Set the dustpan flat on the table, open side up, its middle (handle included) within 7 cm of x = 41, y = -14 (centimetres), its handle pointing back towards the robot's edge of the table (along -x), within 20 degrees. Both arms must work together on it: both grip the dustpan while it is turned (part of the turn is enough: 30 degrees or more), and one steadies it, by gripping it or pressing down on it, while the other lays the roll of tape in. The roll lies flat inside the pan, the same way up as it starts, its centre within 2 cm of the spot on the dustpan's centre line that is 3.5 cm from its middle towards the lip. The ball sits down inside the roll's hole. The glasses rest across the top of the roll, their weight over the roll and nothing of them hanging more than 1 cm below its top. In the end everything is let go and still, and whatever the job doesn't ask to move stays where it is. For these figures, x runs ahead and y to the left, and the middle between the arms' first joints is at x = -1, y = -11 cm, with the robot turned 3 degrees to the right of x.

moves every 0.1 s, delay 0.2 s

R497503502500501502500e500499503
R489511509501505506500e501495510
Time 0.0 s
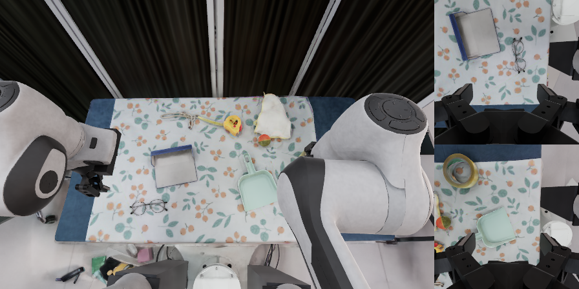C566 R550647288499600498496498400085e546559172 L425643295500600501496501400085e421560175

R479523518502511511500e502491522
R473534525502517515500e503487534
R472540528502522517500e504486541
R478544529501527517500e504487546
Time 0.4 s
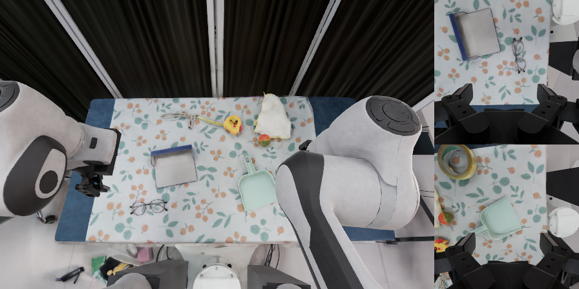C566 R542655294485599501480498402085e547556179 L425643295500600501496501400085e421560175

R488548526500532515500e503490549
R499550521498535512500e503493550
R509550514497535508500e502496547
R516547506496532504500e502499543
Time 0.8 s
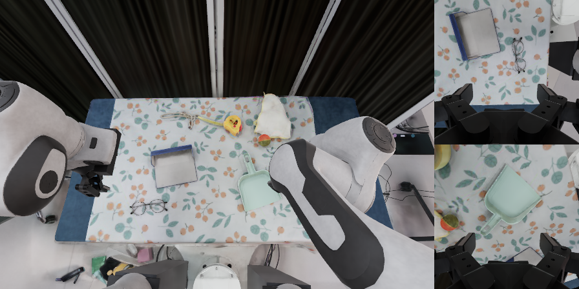C566 R537674304467594512439489422085e548552198 L425643295500600501496501400085e421560175

R520542499496528501500e501501537
R518531495497522500500e501502526
R511518496498513499500e500501515
R504506499500505500500e500501505
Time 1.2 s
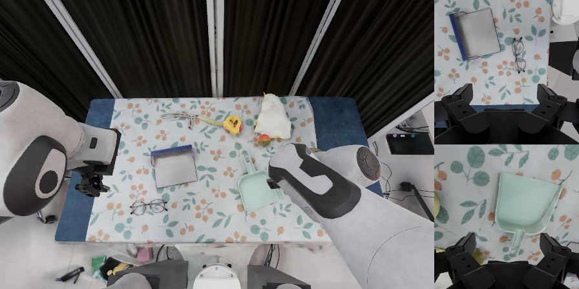C566 R544690304470593519415483451085e548551212 L425643295500600501496501400085e421560175

hold
hold
hold
hold
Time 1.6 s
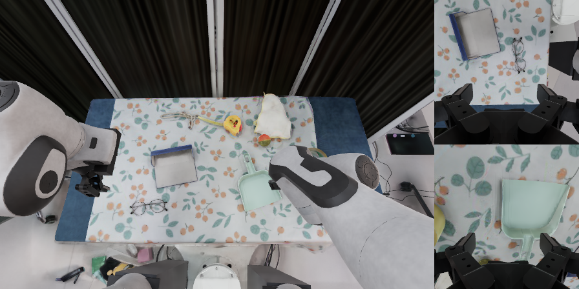C566 R546693304471593521411482458085e548552215 L425643295500600501496501400085e421560175

L501500502500501500500e500499503
L505501509500504502500e501495511
L511503519499508504500e503489524
L519507529498512505500e505484539
L526510536498515505500e506483550
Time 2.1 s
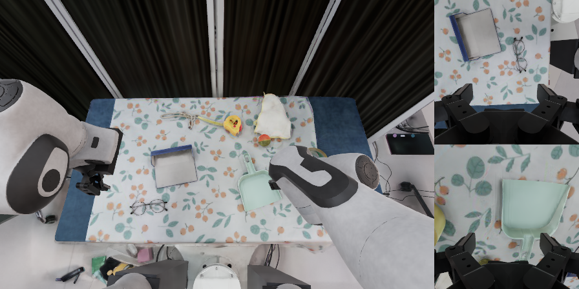C566 R546693304472593521411482458085e548552215 L427644297498600501492501400085e422559178

L534515540498518505500e508485556
L544521542497522505500e511488563
L555529543496524504500e514492570
L564536542496525502500e516499573
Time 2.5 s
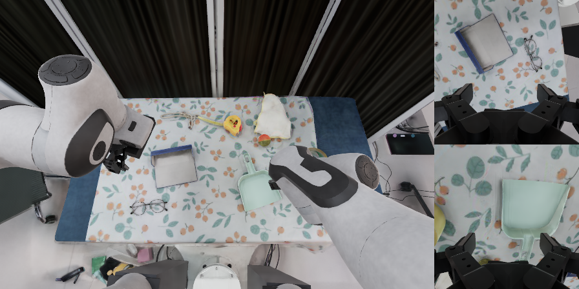C566 R546693304472593521411482458085e548552215 L439649311491600500467497406085e424553198

L572542535496526500500e518506573
L578547527496526498500e520513570
L580550518495525496500e521520566
L581551511495523494500e521525562
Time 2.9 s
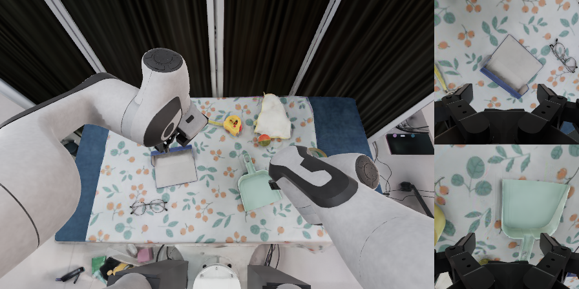C566 R546693304472593521411482458085e548552215 L467665326489599498434491426085e431554227

L577549504495521493500e520528555
L571544497496519493500e519529546
L563538491496516493500e517528538
L550531491496512493500e513525529
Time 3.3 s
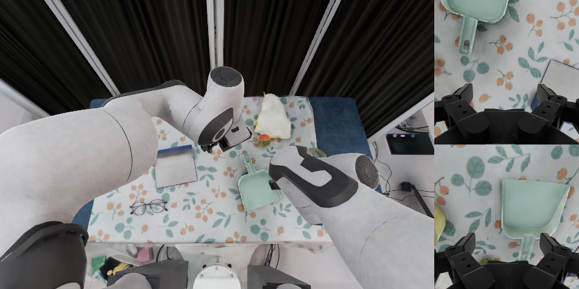C566 R546693304472593521411482458085e548552215 L500687329496600493412494453085e439563252

L535523493497508495500e510519521
L521512497498505497500e506512512
L509503499e502504504
hold
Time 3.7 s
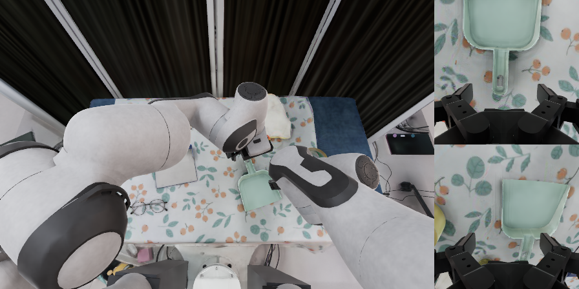C566 R546693304472593521411482458085e548552215 L520699325504599488405500468085e445573263

hold
hold
hold
L500508500500500500460
L500516500500500500460
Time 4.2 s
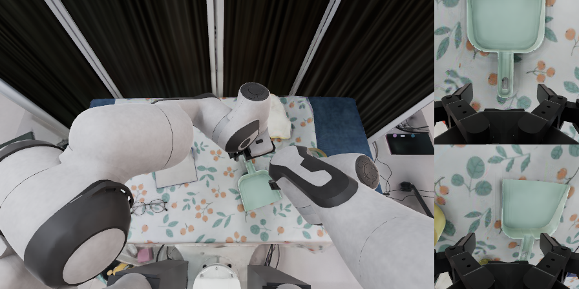C566 R546693304472593521411482458085e548552215 L521699326504599488405500469085e445574264

L500523501501500500463
L500523502501500500473
L501518501501500500482
L501514501500500500492
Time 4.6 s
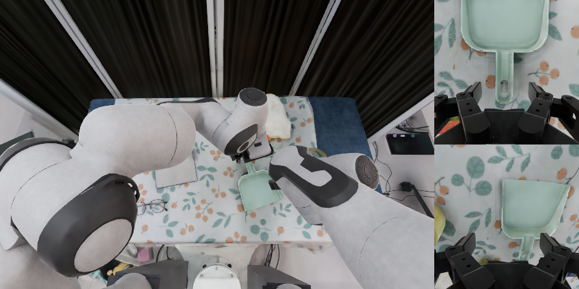C566 R546693304472593521411482458085e548552215 L520707325504599488405500469053e446577267

L501509502501500500460
L501505502501500500460
L501502502501499500460
L500502500500499500468
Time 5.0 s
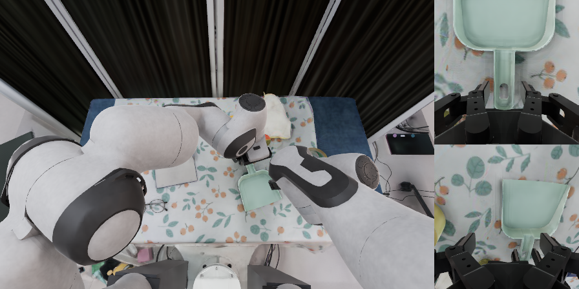C566 R546693304472593521411482458085e548552215 L520711325504599488405500469037e447579269

R500500499500500500460 L500501501500500500477
R500500499500501500460 L500499501500500500477
R500499499500501500460 L500489501500500500477
R500499499500501500460 L500480500
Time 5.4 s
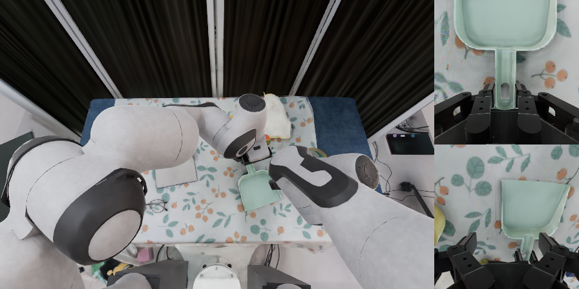C566 R546693304472593521411482459073e548552215 L520711326504599488405500469023e447578268

R500499499499501500468 L500481499
R499506500499501499477 L500486498
R497510502500500500486 L500491499
R497513503 L500488500
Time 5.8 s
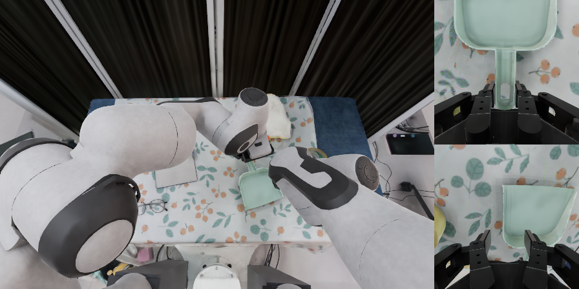C566 R546693303472594521410482459041e548552215 L520704326504599489405500469023e446576266

R498510504 L499488499
R499506504 L500492499
R498506502 L500494499
R498507502 L500493500
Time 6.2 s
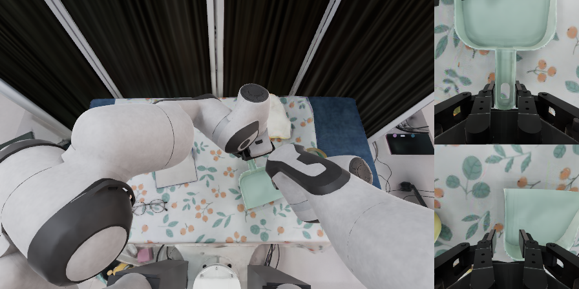C566 R545697304472594521410482459031e548552220 L520700326504599488405500469023e445574264

R499506502500501499469 L500493499
R499503502500501499469 L500493499
R499501501500501500471 L500496499
R500501501500500500481
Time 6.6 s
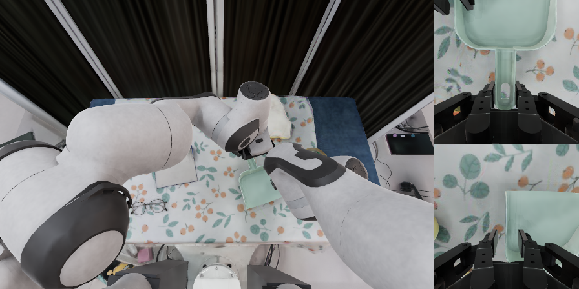C566 R544699305473594522410483459019e547553223 L520697326504599488405500469023e445573263

R500501500500500500490
R500501500500500501495
R500501500500500501495
R500501500500500500495
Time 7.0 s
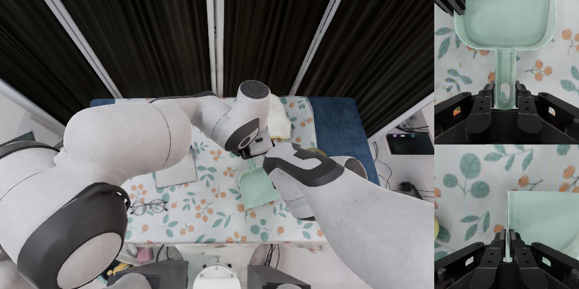C566 R544699305473594522410483460005e547553223 L520697326503599488405500469023e445572263

hold
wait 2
R497501504499495500495 L495500499500495500490
R494501507499490500495 L489501499500490500490
R491501512499485501495 L483500498501485500490
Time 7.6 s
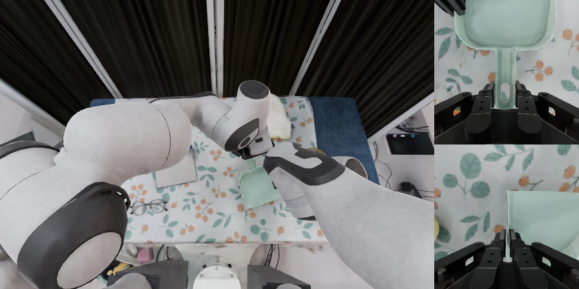C566 R544700305473594522411483458005e547553224 L520697326504599488405500468023e444572263

R491500513500482501495 L482499496501482500490
R490499513500480501495 L481499495501480500490
R488499513499481501495 L481499495501481500490
R486500513499481501495 L481500494501481500490
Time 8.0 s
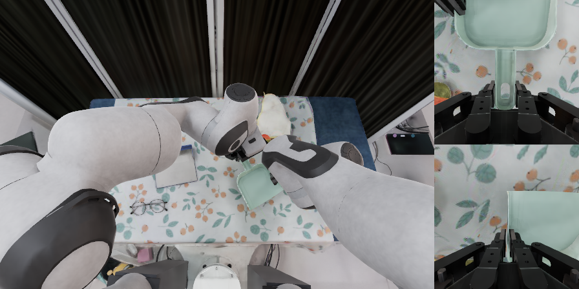C566 R541700310469594515422483439005e547554228 L513697324506599489415499447023e442569259

R485500513499480501495 L481500494501481500490
R484500513500480501495 L481500493501481499490
R482499513500481500495 L481499494501481499490
R481499512500481500495 L481499493501481500490
